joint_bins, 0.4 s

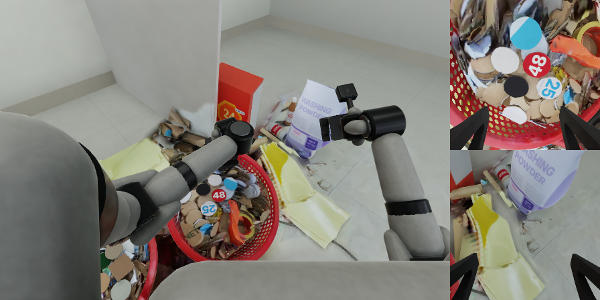R joints 0 20 4 -126 7 73 -1, 591 -284 477, 75 -13 -65, 2 -98 22, 89. L joints -25 11 -45 -89 -68 74 -90, 538 79 357, 7 5 -100, -88 -46 -9, 66. Torso joints 178. Base. Camera 65 60 914, 70 0 -72, 0 -100 0

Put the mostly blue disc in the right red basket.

128 128 128 128 128 128 128 251 125 130 124 127 142 131 134 190 128 128 128 128
